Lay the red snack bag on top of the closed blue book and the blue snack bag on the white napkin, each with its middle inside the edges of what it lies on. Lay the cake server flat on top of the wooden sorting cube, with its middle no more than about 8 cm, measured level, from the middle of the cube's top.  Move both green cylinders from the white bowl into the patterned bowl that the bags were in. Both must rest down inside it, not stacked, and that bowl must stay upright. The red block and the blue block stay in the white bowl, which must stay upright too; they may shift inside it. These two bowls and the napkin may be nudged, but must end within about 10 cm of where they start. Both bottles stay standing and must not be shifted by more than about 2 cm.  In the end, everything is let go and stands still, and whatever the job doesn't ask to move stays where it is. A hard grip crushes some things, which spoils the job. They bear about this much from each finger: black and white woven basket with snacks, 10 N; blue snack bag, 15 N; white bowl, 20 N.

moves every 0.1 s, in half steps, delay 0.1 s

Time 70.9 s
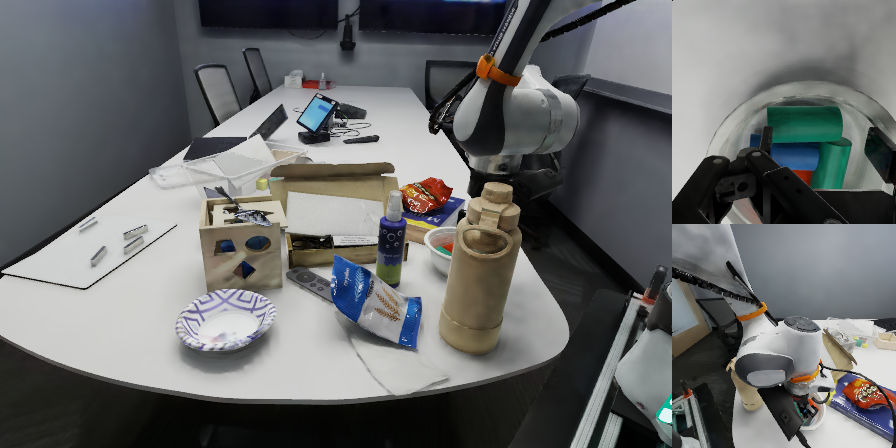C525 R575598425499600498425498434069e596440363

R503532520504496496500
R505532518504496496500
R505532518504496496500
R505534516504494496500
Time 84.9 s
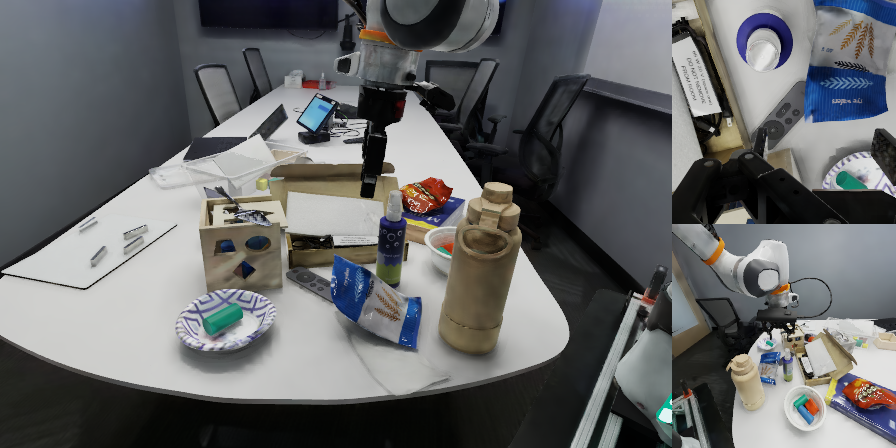C525 R518559409490599497496497400076e608435350

R578506549500466508500
R576512549500466508500
R574518549500466510500
R568526546500466510500
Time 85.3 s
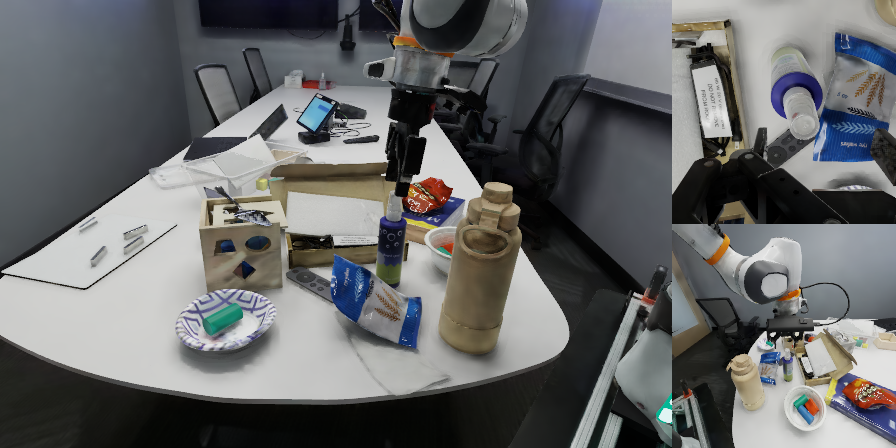C525 R531562415490599495511496401076e613435350

R564534546502466512500
R560540544502468512500
R557548542502468512500
R554556544502470512500
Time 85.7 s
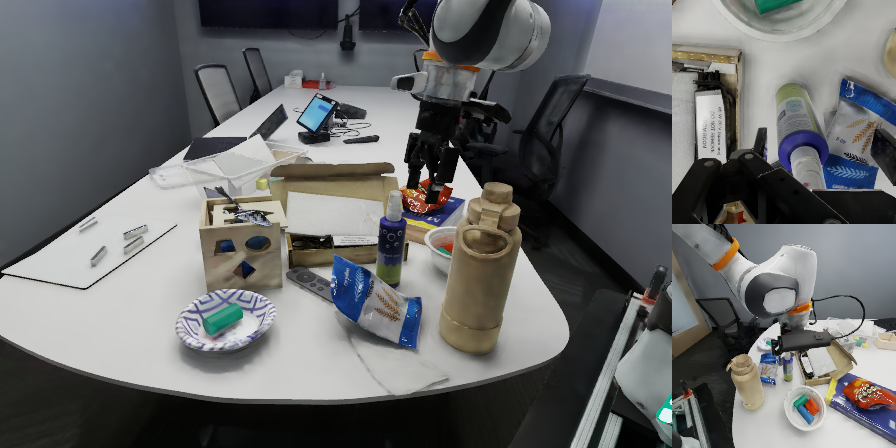C525 R544567420488599492526496404076e615435351

R552562546504470510500
R552570548504470508500
R552574548504472508500
R548574548506474506500
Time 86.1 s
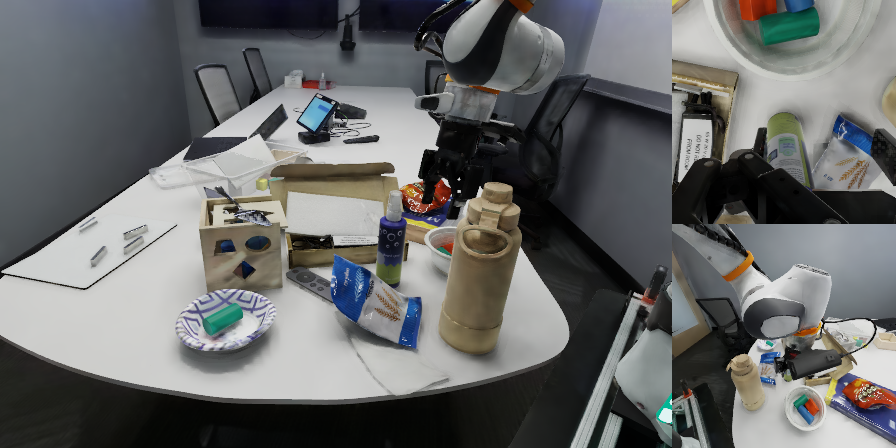C525 R553576422485598489540496408076e612436354

R534556545506480504500
R528550545508482502500
R522542543508484504500
R520536545508484504500
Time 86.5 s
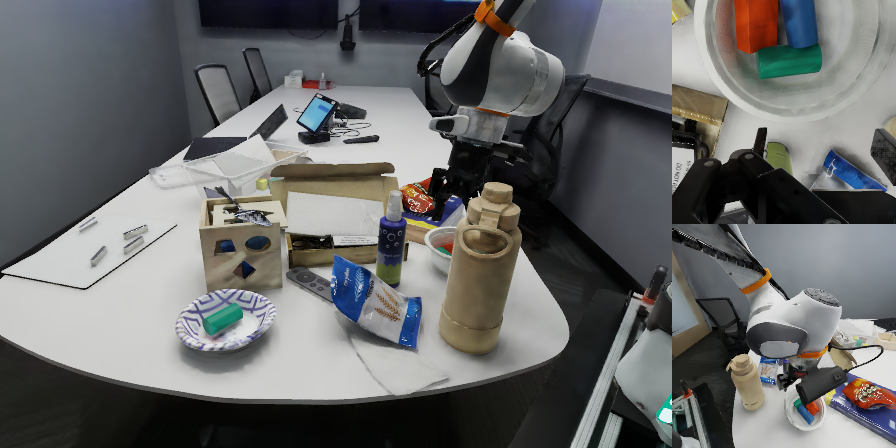C525 R560585423484598487548496413076e605437358

R522532547508486504500
R516524547508490502500
R512518548506492502500
R508514546506492502500
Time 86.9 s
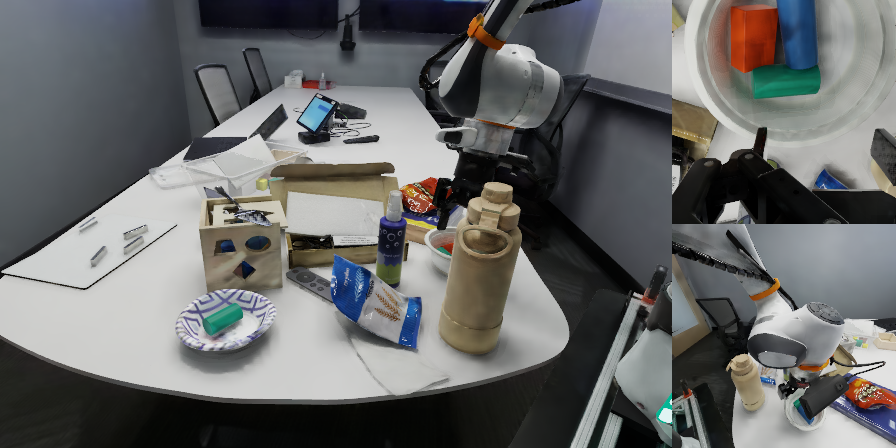C525 R563590424484598486553497415076e600438361

R506514546506492502500
R506514544506492504500
R504516544506492504500
R503514542506494502500
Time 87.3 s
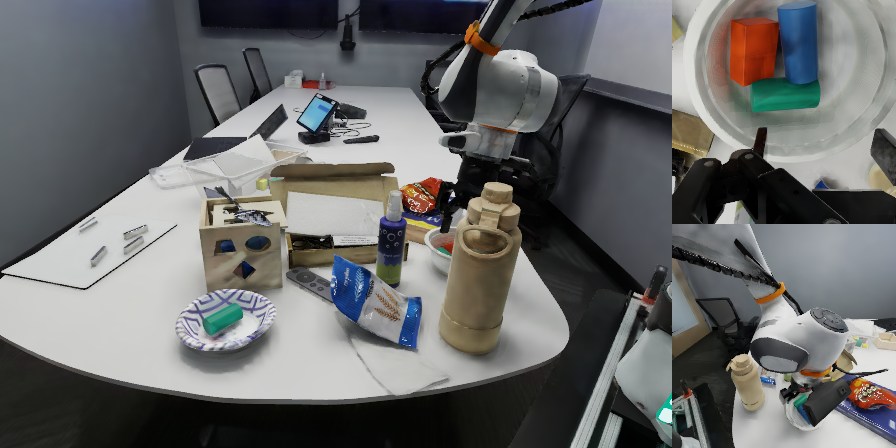C525 R566592425484598486555497417076e598439362

R499508540506494502500
R493504538506496502500
R491502538506496502500
R489500538506498504500
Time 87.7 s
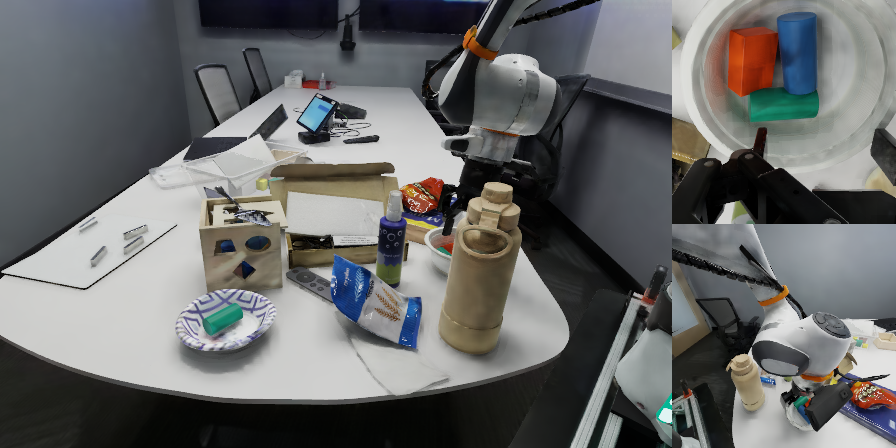C525 R567593425484598486557497418076e596439363

R489500538506498504500
R493500534506498502500
R497502522
R500504510
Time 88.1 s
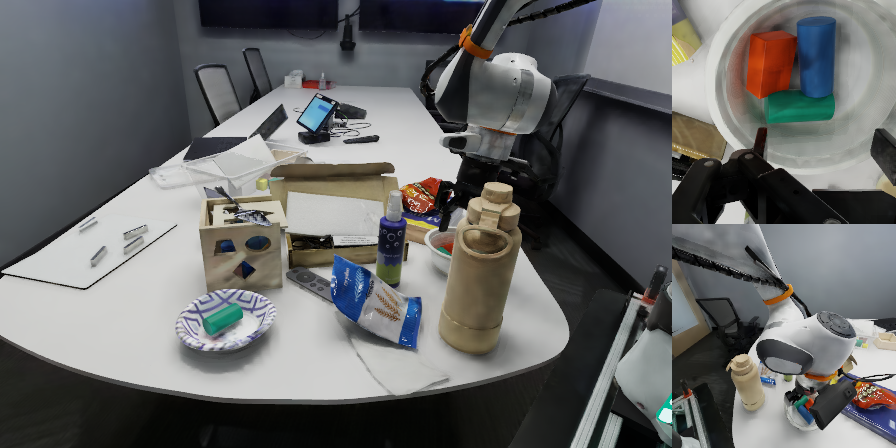C525 R566593429483598488557500418076e595440364

R500502502
hold
hold
hold
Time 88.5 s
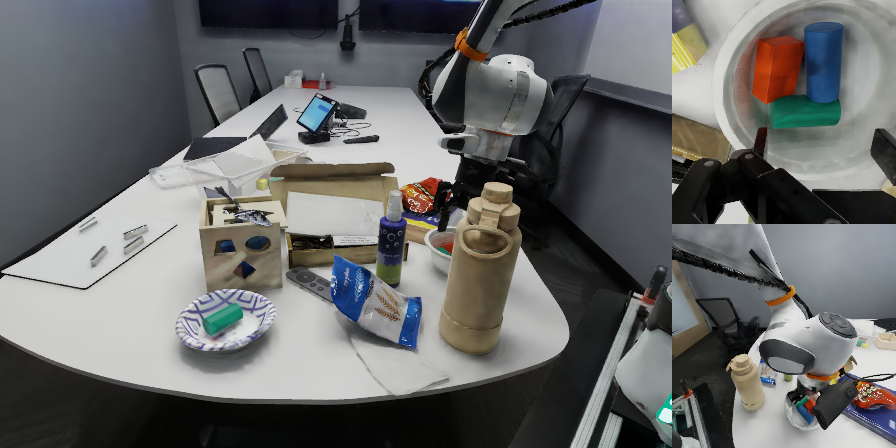C525 R566594430483598488558500418076e593441365

hold
hold
R500498498
R498498496
R498498496
R498498496
R498498496
R498498496
R500498496
R500498496
R500498498
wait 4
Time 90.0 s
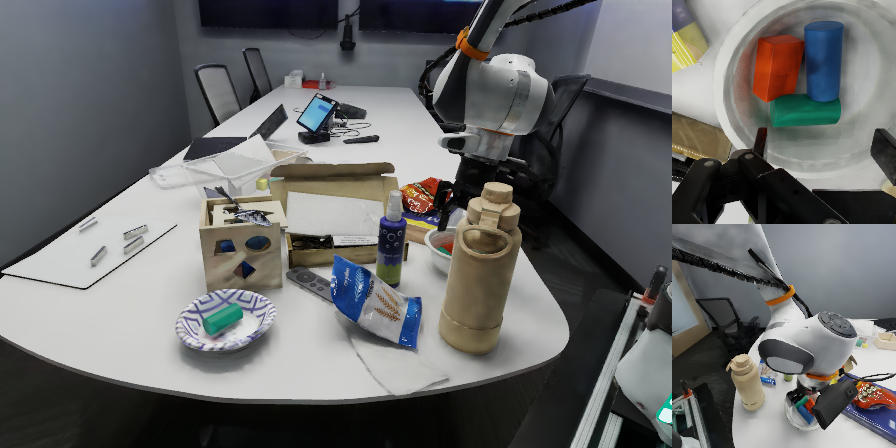C525 R566593430483598489557501418076e594440365

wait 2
R498506502500498500500
R496510502
R496514504500494500500
R496520504500494500500
R498526506500492498500
R500528508500494496500
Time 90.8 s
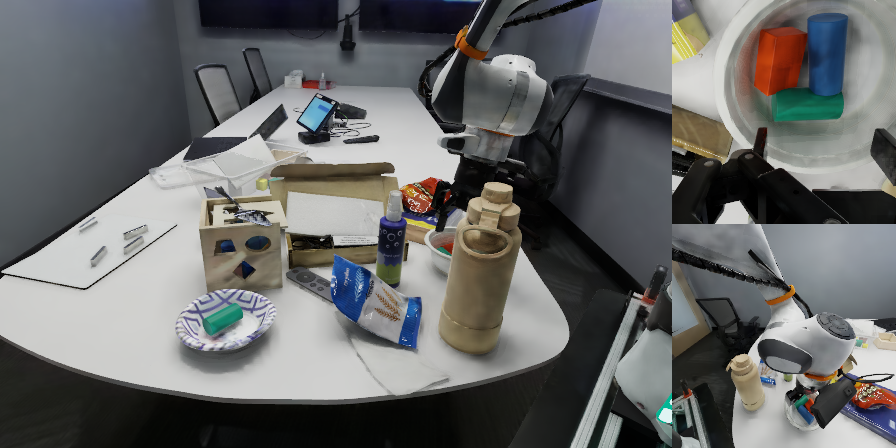C525 R564594429481597489558502419076e593441365

R500530512500494496500
R500530514500496496500
R497530516
R497530516
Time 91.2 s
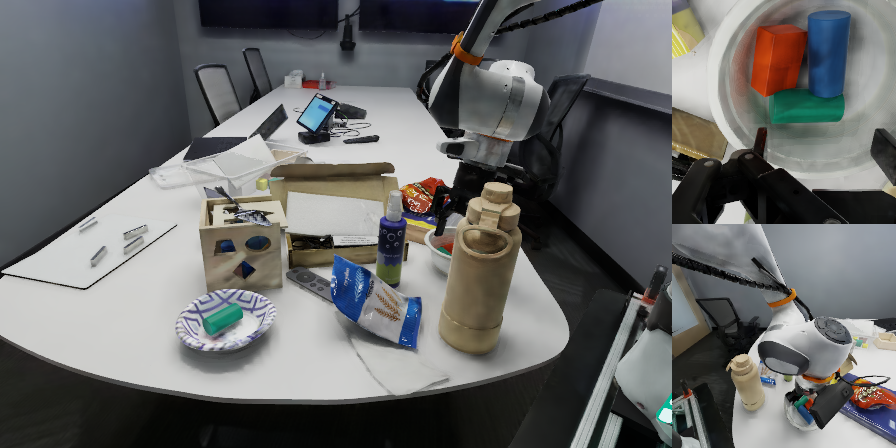C525 R564596429481597488559502419076e591442366

R497532516
R497530516
R498532514
R498532514
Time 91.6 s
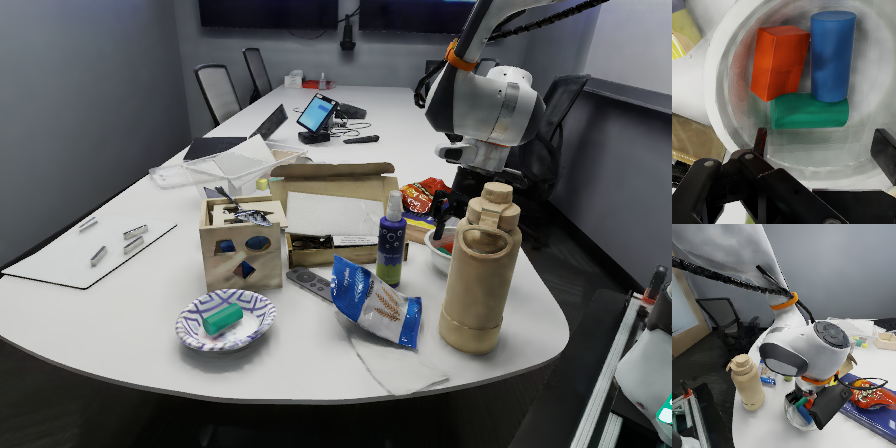C525 R563598429481597488559502419076e589443367

R498532514
R498532514
R496532514
R498530510
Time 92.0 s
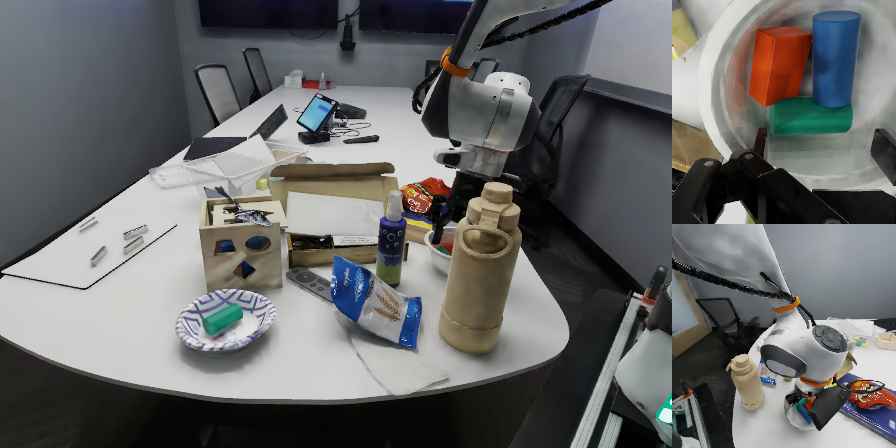C525 R563601428481598488559502419076e587444369

R500526508
R500520508
R500516510
R498514510
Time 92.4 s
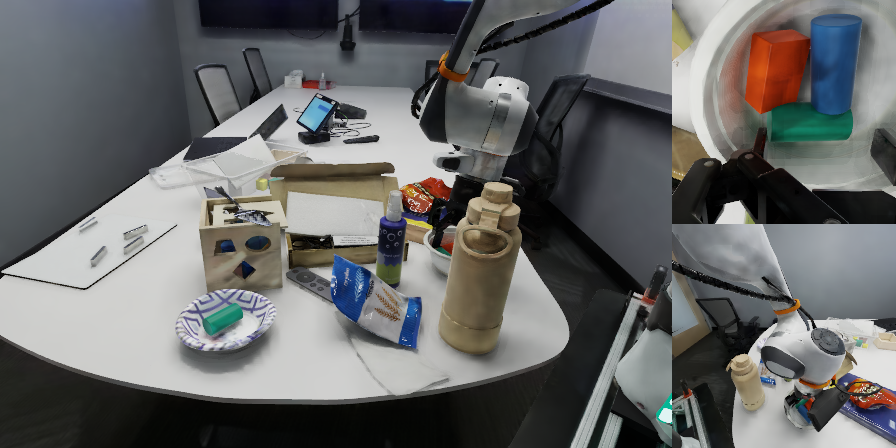C525 R563603428482598488559502419076e585445369

R498514510
R498514510
R498514510
R500512508
R500508506
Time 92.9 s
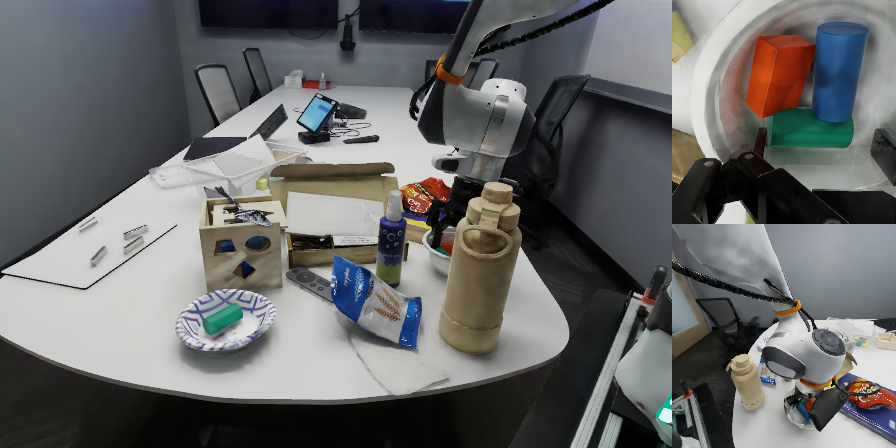C525 R563604429482598488560501420076e584446370

R500502504
hold
R498496498
R498494496
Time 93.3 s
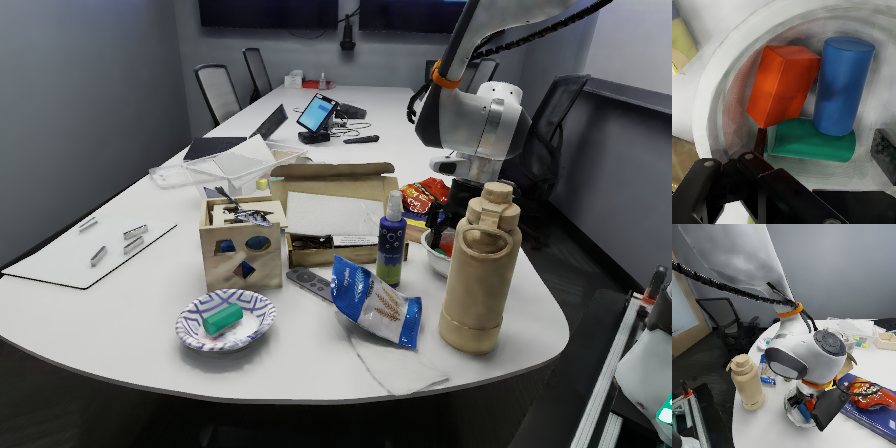C525 R563605430484598489560501420076e582447371

R498496496
R498496496
R498496496
R498496496
R498494498
R498494498
